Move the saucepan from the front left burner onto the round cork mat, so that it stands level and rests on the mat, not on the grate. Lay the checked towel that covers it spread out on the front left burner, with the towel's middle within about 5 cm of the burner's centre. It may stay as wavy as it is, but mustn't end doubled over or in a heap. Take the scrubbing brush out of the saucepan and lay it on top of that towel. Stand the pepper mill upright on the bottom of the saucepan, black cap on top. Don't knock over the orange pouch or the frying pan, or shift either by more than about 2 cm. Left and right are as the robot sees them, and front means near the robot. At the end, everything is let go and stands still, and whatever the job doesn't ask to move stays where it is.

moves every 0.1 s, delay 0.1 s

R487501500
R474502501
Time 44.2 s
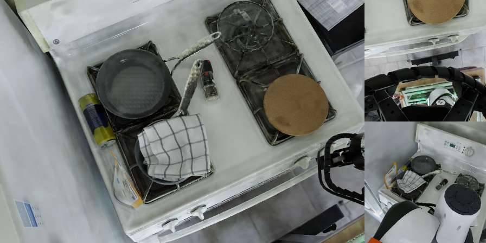C574 R587720291492599508596506527088e646655179

R448503502499501499487
R426503504498501499487
R410504507497501499479
R402505509497502499489
R400505511496502499481
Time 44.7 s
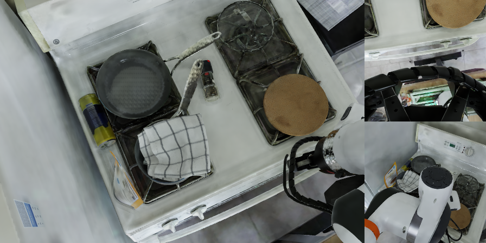C574 R564721290494600508596503527065e639649189

R399505511495502499490
R398505511495502499481
R397505511495502500490
R397505512496502500482
R399505513496502499491
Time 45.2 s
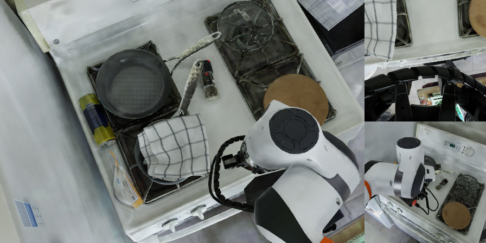C574 R529724290496600504596502526044e623643211

R399505514497502498482
R399505513496502498490
R401510512496502498485
R405515511496503497494
R415523512496503497492
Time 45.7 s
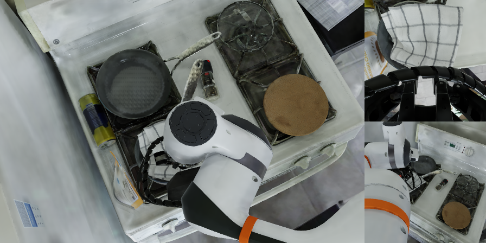C574 R495727292497600503597502526022e604647235

R424530512496503497500
R439531511497502498500
R451529511498502498500
R469517509
R483506507
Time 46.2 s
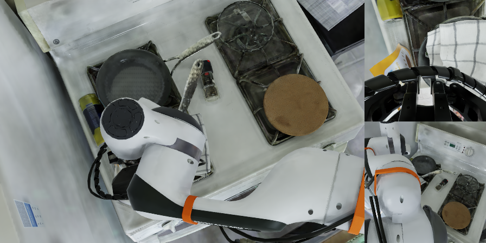C574 R474738294498600500597502525018e588659251

R494497506
R499493505
R502494503
R501497502
hold
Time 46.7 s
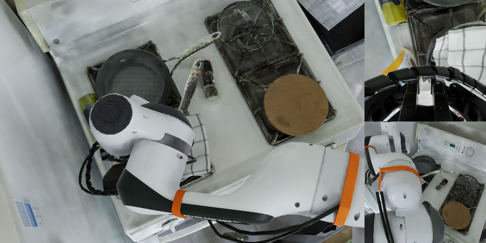C574 R471738296499600500597501524018e584663253

R501502501
R501503501
R500502500
hold
hold
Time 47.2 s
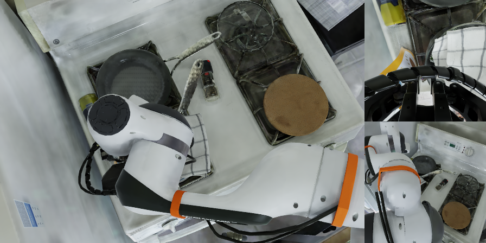C574 R471739296500600500597500524018e583663253

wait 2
R500506500
R500512500
R500518500
R500522500
R499524500
R499524500
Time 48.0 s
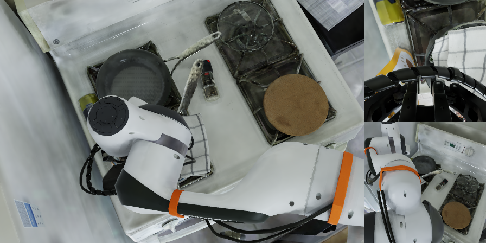C574 R471743296501600499597499524018e582664254

R499522500
R499520500
R499514500501500502483
R499509501501500502482
R499505501501500502484
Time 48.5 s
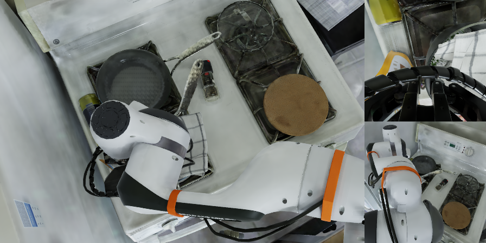C574 R471749296502600499597499524005e582665255

R499503501501500503495
R499503501501500503500
R499503501501500503500
R499503501501500503496
R500503501
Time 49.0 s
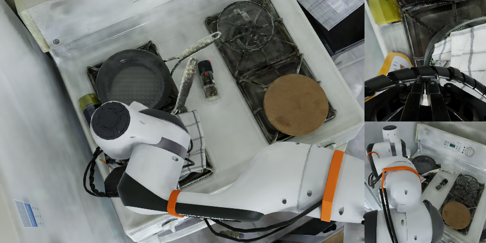C574 R471749296501600499597499523004e582665255

R500503501
R501503501
R501503501
R501503501
R501503501
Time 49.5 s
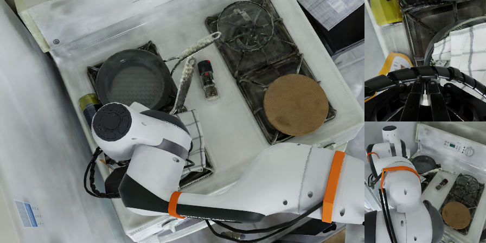C574 R470749296500600500597500523004e582664254

R501503501
R501503501
R501503501
R501503501
R501503501
R504496501500500499496
R507489502501500498496
R511481503501500497496
R516473504502500495496
R523462506502499494496
R530453507502499493497
R541449511502499493497
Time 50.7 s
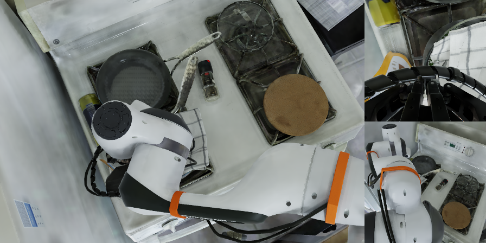C574 R473745297503600500597497523004e584663253

R550446514502499494496
R564453520501499495496
R577462523500499497496
R587473524499499497496
R593480524
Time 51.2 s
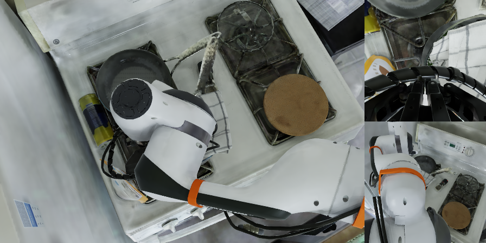C574 R491736307507600501597493522004e592656250

R592483524
R589484522
R586484520
R584483519502497501496
R582482519502497501496
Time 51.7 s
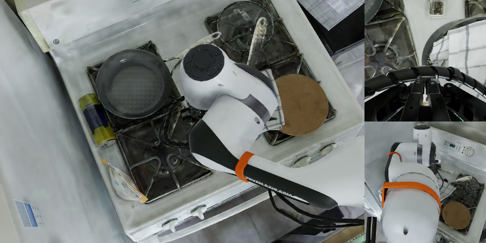C574 R520736319509600500597491522004e605648244

R581482520502497501496
R576482519502498502496
R570483518501498502496
R556491513501498502496
R544499510502497502496
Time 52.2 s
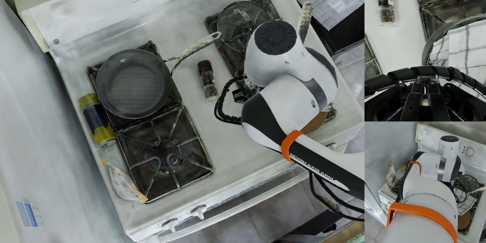C574 R552736331509600500597491521004e614644236

R527506504502497502496
R515511500502497501496
R507510498502497501496
R504507499502497501496
R502503501502497501496
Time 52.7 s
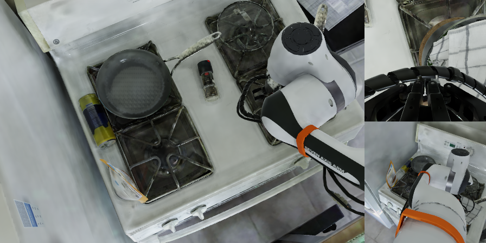C574 R560745332508600500597492522004e617644235

R502501502
R502503502
R502507501
R502507501
R502506501
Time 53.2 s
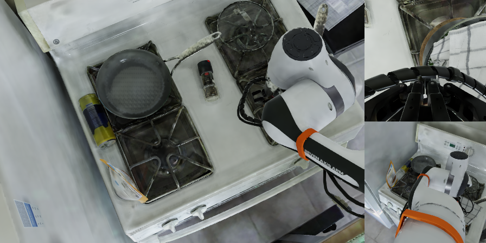C574 R560746332508600502597492522004e617644235

R502505502
R502505502
R502505502
R502505502
R502505502
R502505502
R502505502500498500514
R502505502500498500514
R502505502500498500513
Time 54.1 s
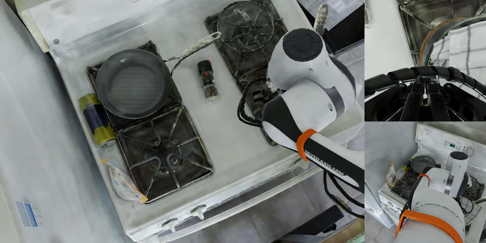C574 R560747332507600502597492522009e617644235

R502503501
hold
hold
hold
hold
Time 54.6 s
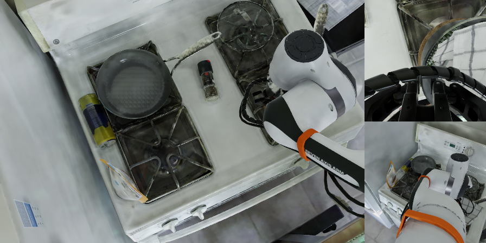C574 R561748333507600502597492523018e617644235

hold
hold
hold
R499486500
R499474500
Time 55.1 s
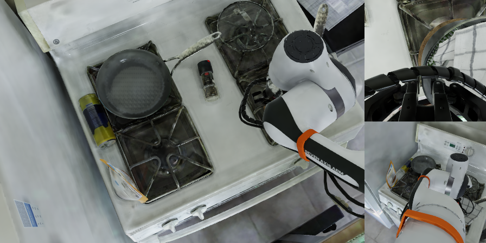C574 R560748333507600502597492524018e617643234

R500453500
R503436497
R512428497497500505505
R521428498495500512505
R536449500492500523515
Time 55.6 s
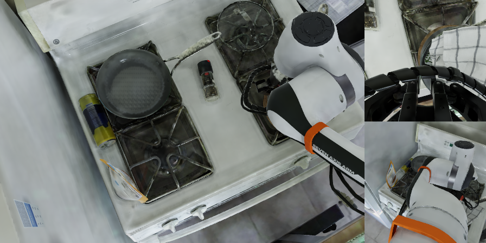C574 R561729336504600503597495524023e619643232

R549469504490500532510
R557486506488500538519
R559495505488500540510
R556497505488500541519
R550496505489500542510
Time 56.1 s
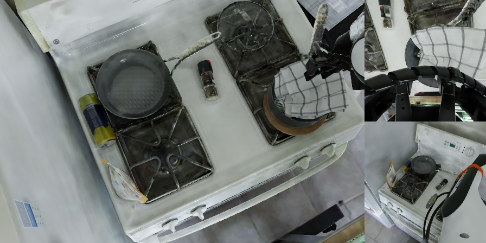C574 R582721340466594493591534522044e626642229

R546494508490499543519
R546494513490499543510
R542506517491498539516
R540519520492498534507
R525531518494498523506
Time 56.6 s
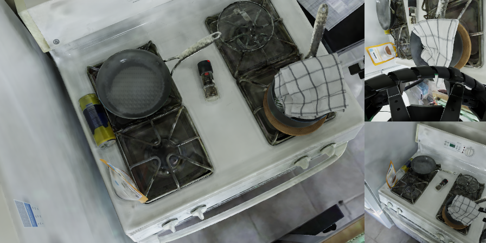C574 R604722342425564484562577514067e631644240

R512537515496498514500
R498523511498497508500
R492505507499497505500
R491491505500498504500
R492485504500499503500
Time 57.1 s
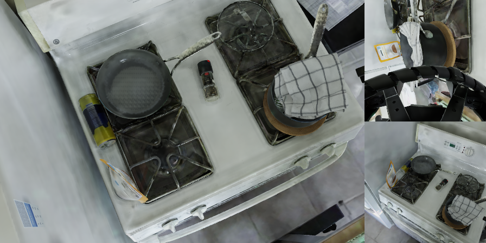C574 R611736346417552480551585511071e633650256

R492485502500500503500
R492487501500500503500
R494490500
R496494499
R498496499
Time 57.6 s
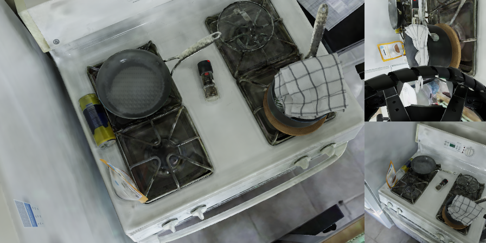C574 R609733346416551480549586513071e633651256

R500498499
hold
hold
hold
hold
